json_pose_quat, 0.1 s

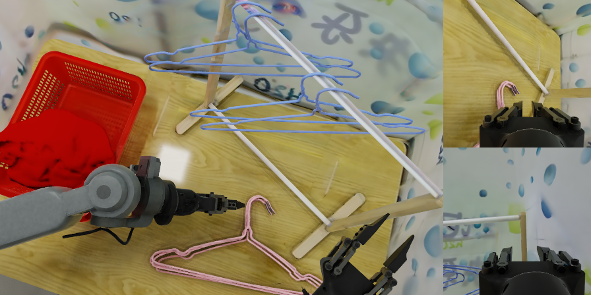R 427 -333 382, 91 -38 18, -38 -92 -4, 45. L 414 -108 115, 30 -71 -64, 8 -65 76, 18. Camera 309 -111 967, 24 9 -97, 35 -94 0
{"right": {"position": [0.427, -0.333, 0.382], "rotation": [0.136, 0.626, -0.141, 0.755], "gripper": 0.045}, "left": {"position": [0.414, -0.108, 0.115], "rotation": [0.408, 0.899, 0.101, 0.122], "gripper": 0.018}}

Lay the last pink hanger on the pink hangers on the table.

{"done": true}
